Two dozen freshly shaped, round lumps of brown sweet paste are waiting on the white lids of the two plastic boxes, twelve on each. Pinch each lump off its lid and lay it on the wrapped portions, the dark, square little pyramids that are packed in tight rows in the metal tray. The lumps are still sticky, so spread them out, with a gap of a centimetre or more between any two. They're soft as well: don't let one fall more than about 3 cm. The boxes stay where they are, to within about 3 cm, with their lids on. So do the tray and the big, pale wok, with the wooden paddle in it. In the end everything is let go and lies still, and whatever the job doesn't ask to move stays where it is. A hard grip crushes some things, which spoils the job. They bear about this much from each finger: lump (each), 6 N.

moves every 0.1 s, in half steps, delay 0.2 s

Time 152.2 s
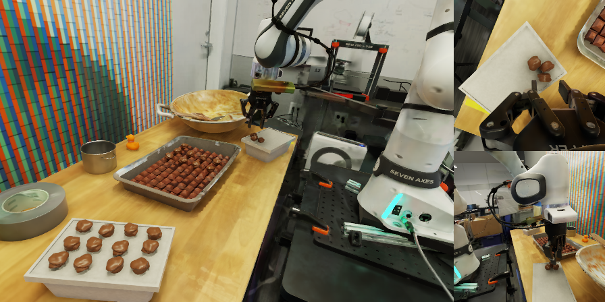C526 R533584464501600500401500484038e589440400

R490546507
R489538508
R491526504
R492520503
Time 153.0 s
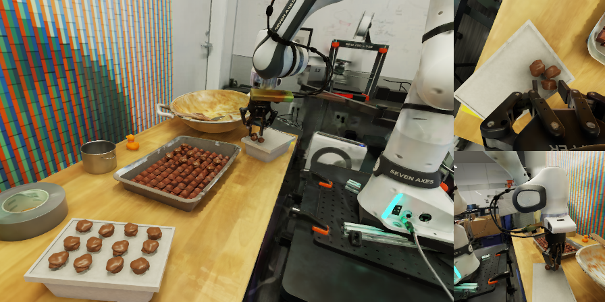C526 R534591464502600500401502484031e585442403

R494514505
R494514505
R494512505
R494510505
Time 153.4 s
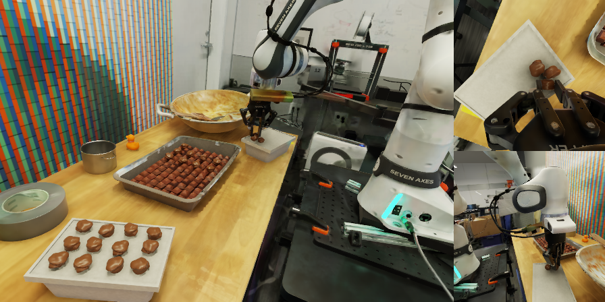C526 R534591464502600500401502484023e585442403

R495508504
R495506504
R497504502
R500498503
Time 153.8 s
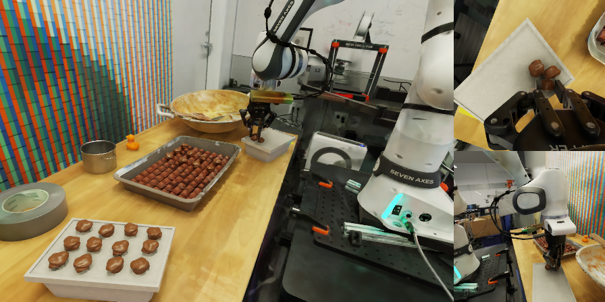C526 R533592464501600500401501484024e584443403

R501490502
R502478503
R501468504
R499460506
R499454508
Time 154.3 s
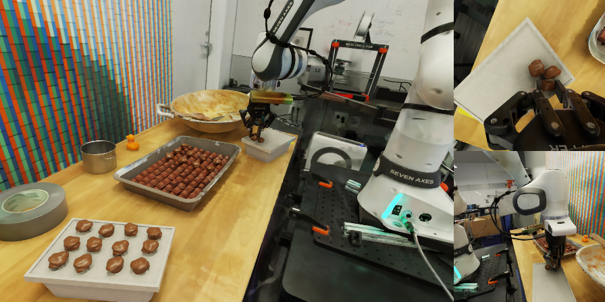C526 R533592464501600500401501484024e584443404

R502458503
R509464498
R512470496
R515474494
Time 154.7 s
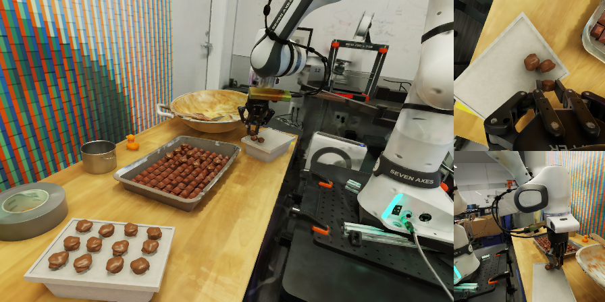C526 R531590466499600501401499484024e584442403

R516476495
R516476495
R513478498
R512482499
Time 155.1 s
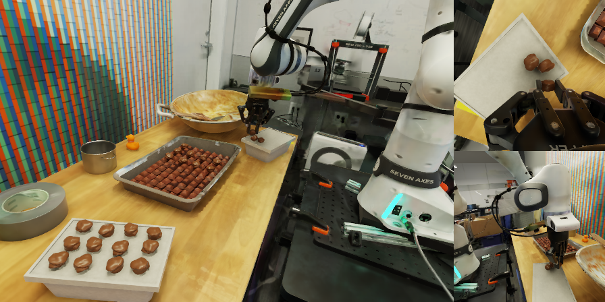C526 R531589466500600500401500484024e585442403

R509490498
R505500496
R504506495
R502508496
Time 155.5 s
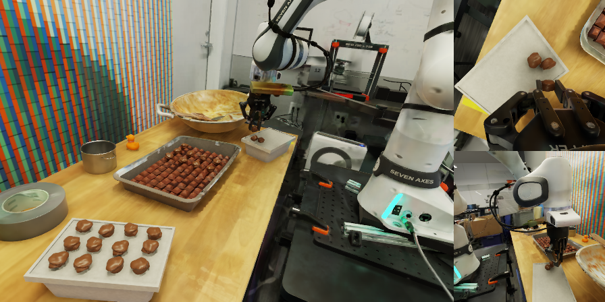C526 R532586466500600500401500483024e587441401

R500506497
R497504500
R496502501
R496502501
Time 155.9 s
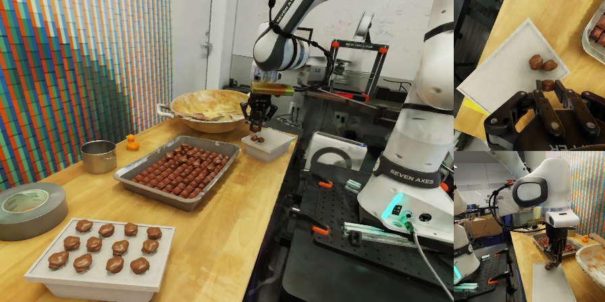C526 R533586465501600499401501484024e588441401

R496502501
R497502502
R497502502
R498502504
R498502504
R498502504
R498504501
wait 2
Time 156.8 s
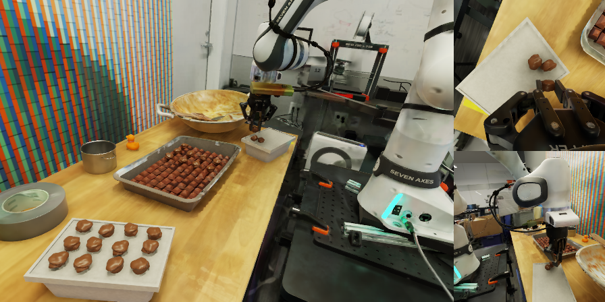C526 R533586465501600500401501484024e588441401

hold
hold
hold
R485490496
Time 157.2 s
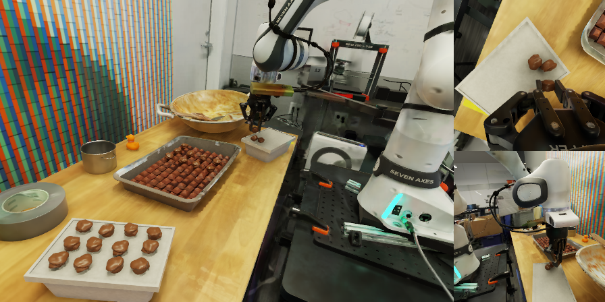C526 R533587465501600500401501484024e587441401

R470480490
R422480473
R381482461
R343486447
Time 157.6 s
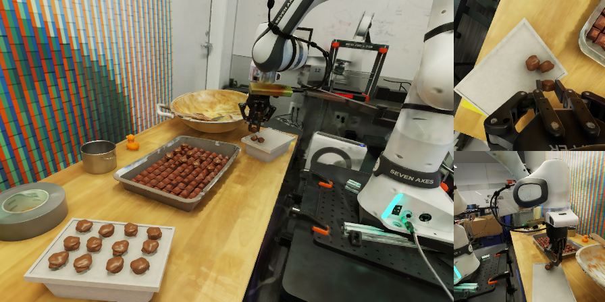C526 R531586465500600501401501484024e586441401

R325494439
R319510441496498495500
R319522445496500495500
R342554463495500494500
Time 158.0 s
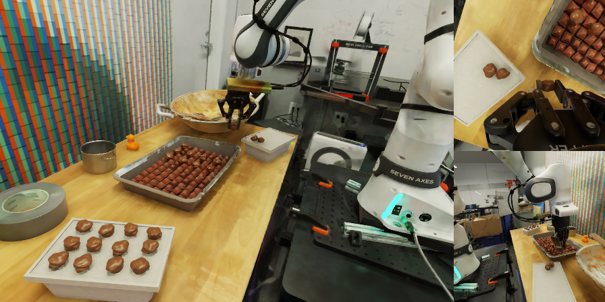C526 R509583456498600502401498484024e580443399

R365580476495500494500
R410596493497500492500
R445600503495502494500
R473580508
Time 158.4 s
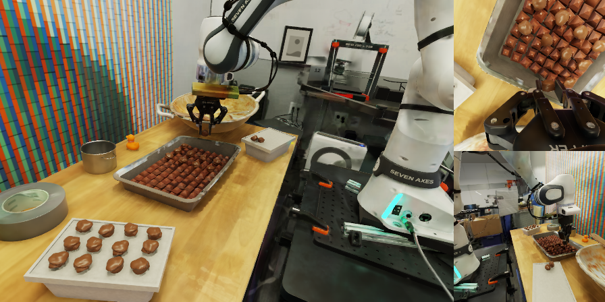C526 R486590448498600502402498483024e567451400

R488554507
R490526503
R490506503
R488498501
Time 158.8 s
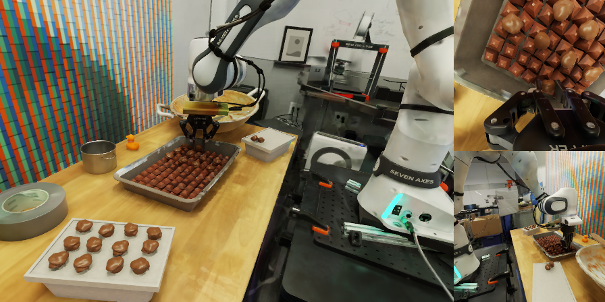C526 R483602448501600501401502483024e559459403

R490498500
R490498500
R491498502
R493498500
R494500499
hold
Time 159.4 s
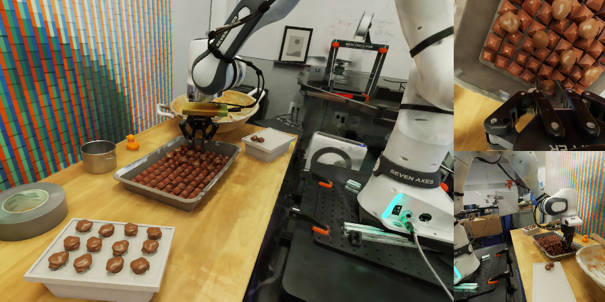C526 R483603448501600501401501483024e558459403

hold
hold
hold
R503498498
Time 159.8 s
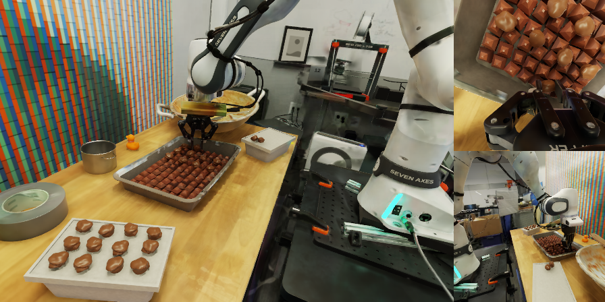C526 R482603448500600500401500485024e558460404

R504498499
hold
hold
hold
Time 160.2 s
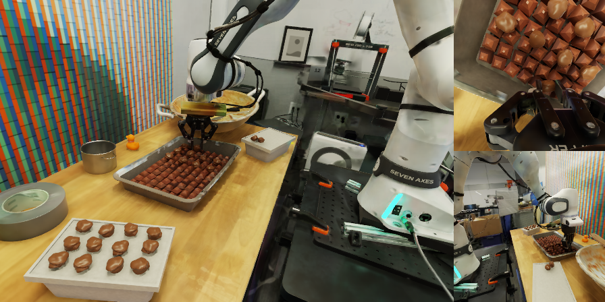C526 R482603448500600500401500484024e558460404

hold
hold
R501498502500500500514
R500498500500500500514
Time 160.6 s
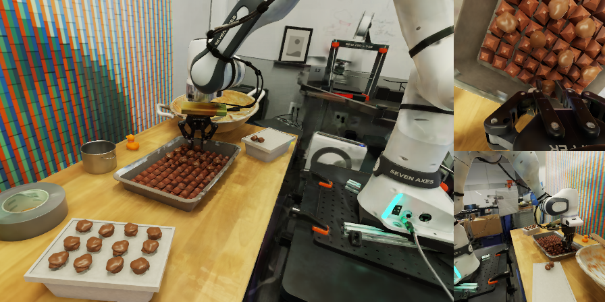C526 R482603448501600499401500484024e558460404

R500498500502500499512
hold
hold
hold
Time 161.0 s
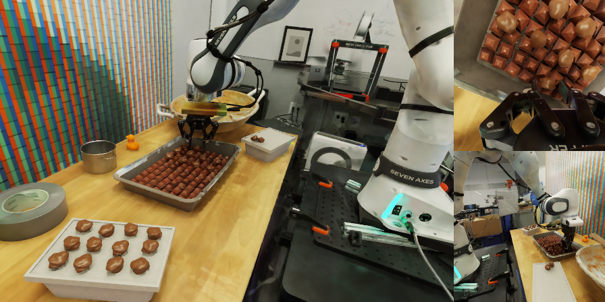C526 R482603448501600499401500484038e558460404

hold
hold
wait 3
R507482500
R510464497
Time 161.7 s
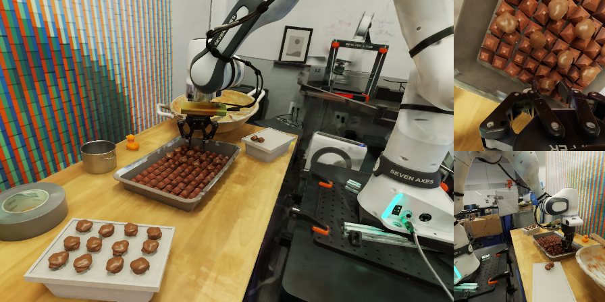C526 R482603448501600500401501483038e558460404

R524426499500488500500
R538390501501476502500
R583388511501448502500
R623398518498426501500
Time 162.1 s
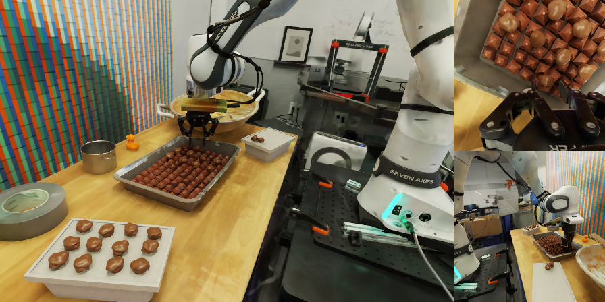C526 R482598448501600500402501481038e560457403

R667432523498410501500
R688464522498400501500
R694484515501394502500
R687492513501392504500
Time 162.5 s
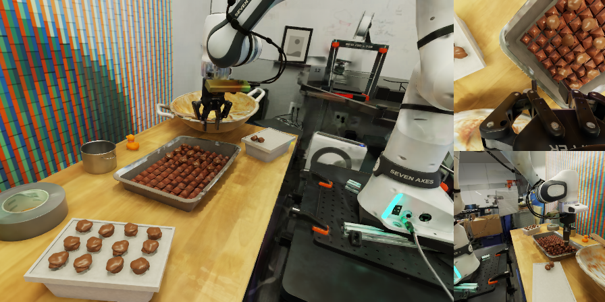C526 R496585453502600500414501449038e573448401

R665494507502394506500
R645492507503396508500
R614490505504414509500
R591490502506430508500
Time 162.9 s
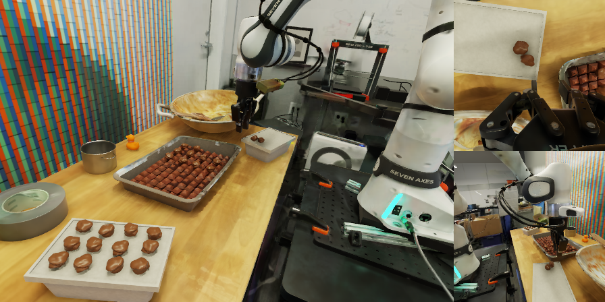C526 R523585457503600497450499413038e586441400

R563490501506454508500
R543492501506472508500
R523492500506486505500
R511494502506492505500
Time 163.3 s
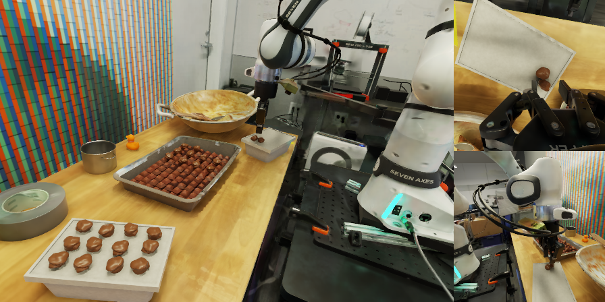C526 R537584458503600497480498402038e593438398

R505494504506494505500
R504496505506494505500
R504496505506494505500
R504496505506496505500
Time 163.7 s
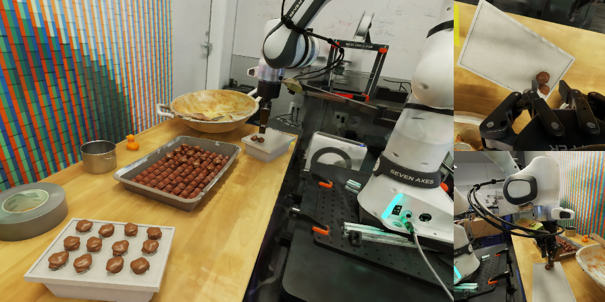C526 R538584457503600497483498401038e595438397

R505496504505496504500
R504496502
hold
hold
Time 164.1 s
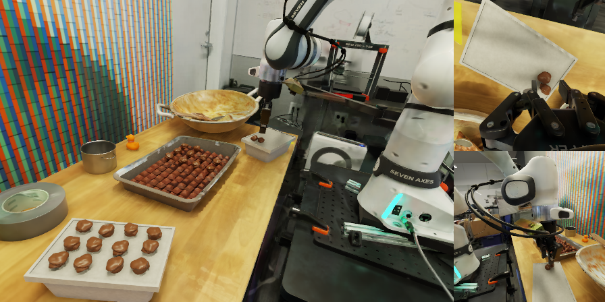C526 R539584458501600499485500401038e595437397

hold
hold
hold
hold
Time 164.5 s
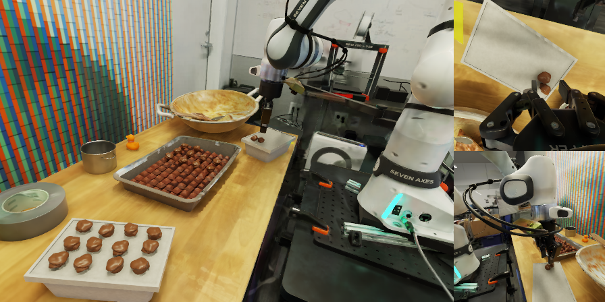C526 R539583458500600500486500401038e596437396

R497514502
R494524505
R494538505
R495552504
R495556504
R495554504
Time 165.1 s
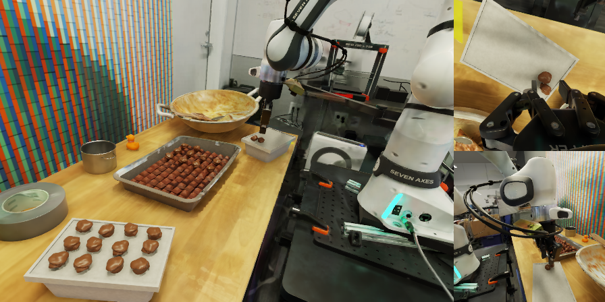C526 R539585458500600501486501401038e595437397

R495544504
R494534505
R497522502
R498516501
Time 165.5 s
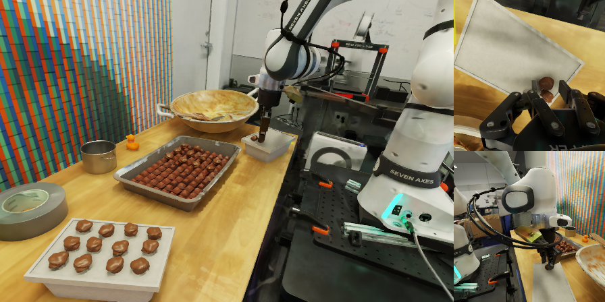C526 R539591458501600501486501401038e591439401

R498512501498502501485
R496510501498502501485
R497510500498502501488
R497510500
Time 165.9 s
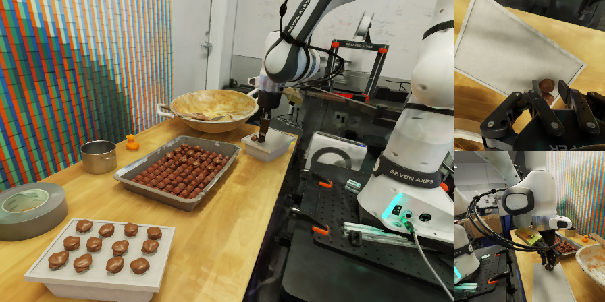C526 R539592458501600501486501401031e591440401

R497510500
R497510500
R497508500
R497508500
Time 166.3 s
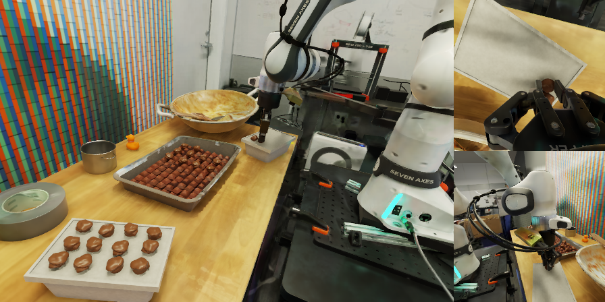C526 R539592458500600501486501401023e590440402

R497506500
R497504500
R497502500
R503496498
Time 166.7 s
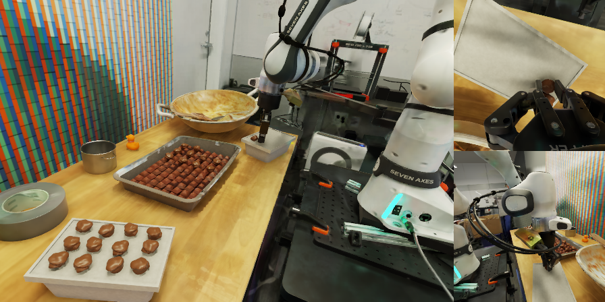C526 R539593458500600500485500401023e590440402

R508490494
R509478496
R509468496
R508460497
R504452499
R506456498
R506462498
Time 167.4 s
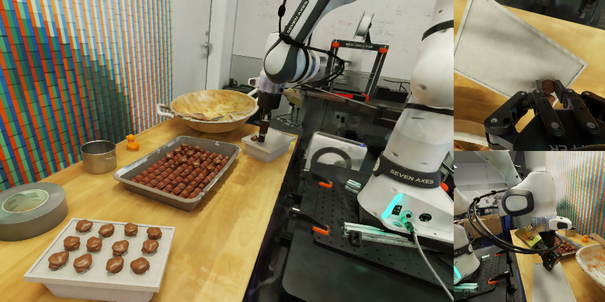C526 R539592458500600501485501401023e590440402

R508470497
R510474497
R510476497
R510476497
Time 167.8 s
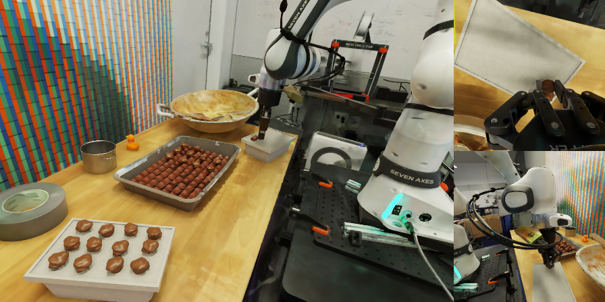C526 R539590458499600501485501401024e592439400

R509478498
R507484500
R504492499
R504498499
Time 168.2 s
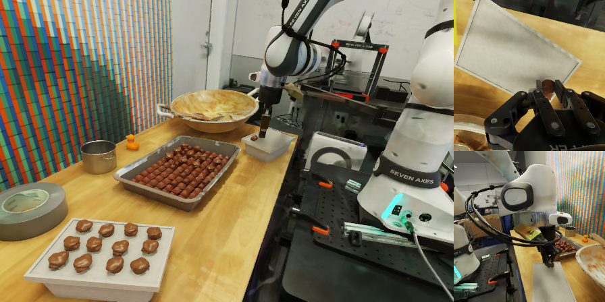C526 R539587458500600500485500401024e593438399

R506504498
R506506498
R504506499
R503504500
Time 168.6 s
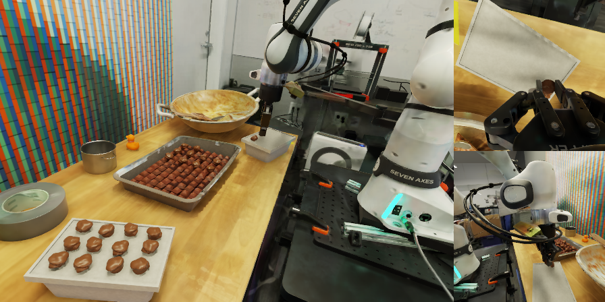C526 R539586458500600500485500401024e594438398

hold
hold
R496502501
R496502501
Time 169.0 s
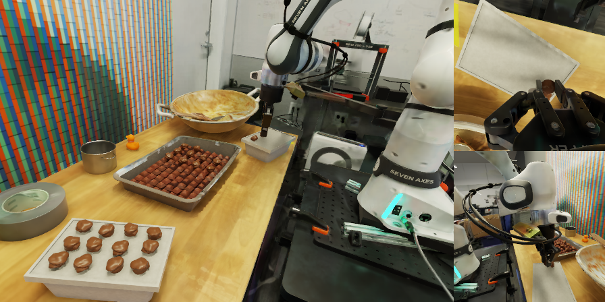C526 R540587458500600500485500401024e594438398

R496502501
R496502501
R496502501
R496502501
R496502501
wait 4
R489492496
R477482490
R430482477
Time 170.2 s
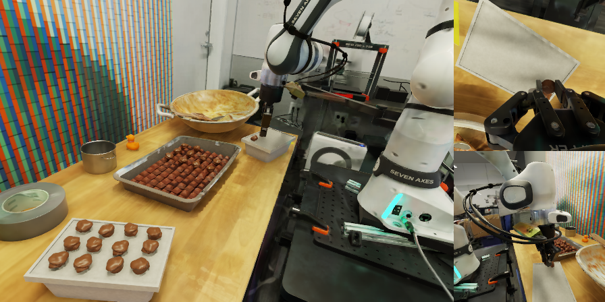C526 R540587458500600500485500401024e594438398

R389480468
R349484455
R331492447
R326512448496500495500
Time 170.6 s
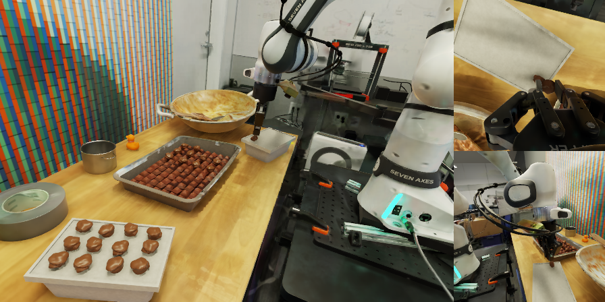C526 R531585454498600502485502401024e592438397

R327528452495500494500
R353560467495500494500
R376588481495502494500
R421598494495502494500
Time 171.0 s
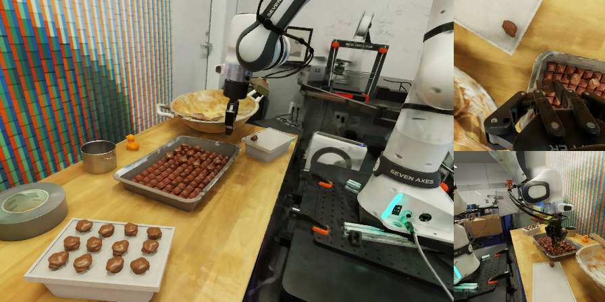C526 R506584445497600503486502401024e582442399

R451598504496502495500
R474576509
R488554507
R490526507
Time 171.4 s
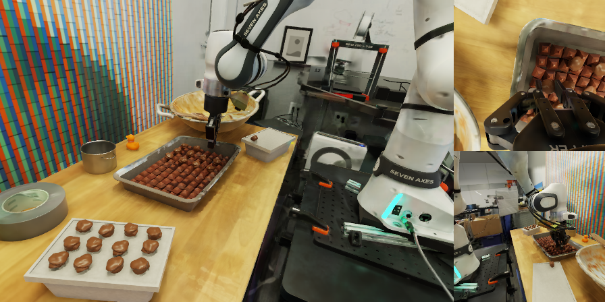C526 R495597442500600501485501401024e570450404

R492508509
R493500508
R492500506
R492500506
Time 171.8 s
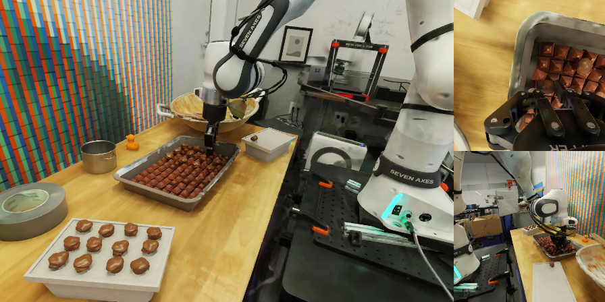C526 R495602442500600501485501401024e566453406

R494500505
R496500505
hold
hold
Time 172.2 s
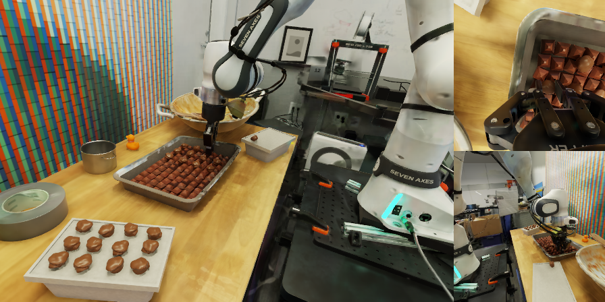C526 R494602443499600501485501401024e566454406

hold
R503500498
R502498496
R502498496
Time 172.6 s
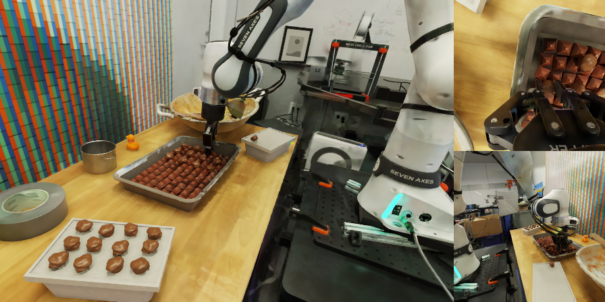C526 R493603443499600501485501401024e566454406

R499498496
R500498497
hold
hold
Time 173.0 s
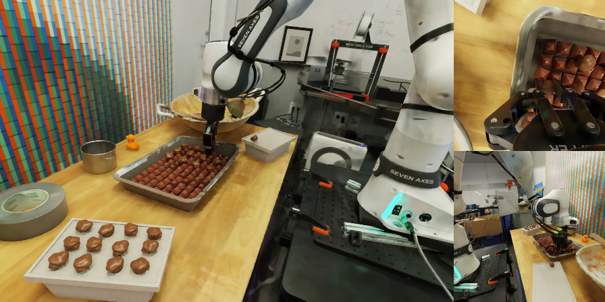C526 R494603443500600501485501401024e566454406

hold
R502498499500500500515
R502498499500500500515
R502498499500500500513
hold
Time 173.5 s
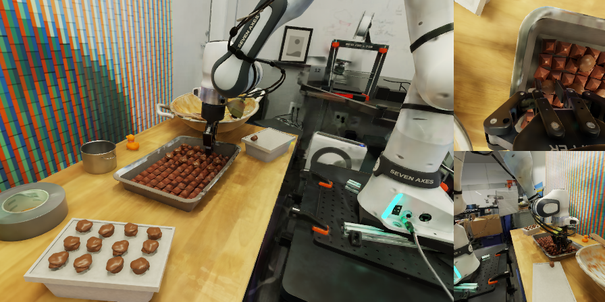C526 R494603443500600500485500401029e566454406

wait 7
R505482496
R509466496
R520428500500508500500
R532396503500518500500
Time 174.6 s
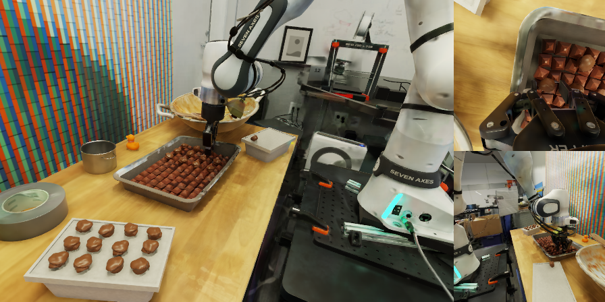C526 R494602443500600500485500401039e567453406

R570390520500538500500
R605398534498554501500
R638432544500568503500
R656464546500576503500
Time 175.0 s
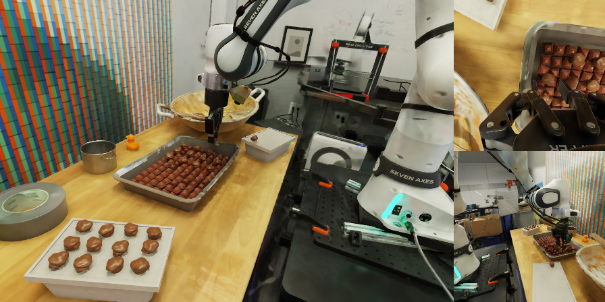C526 R497590446501600501475501403039e574448403

R649486539498576504500
R632496529498576504500
R598498521500562507500
R574498519502550506500
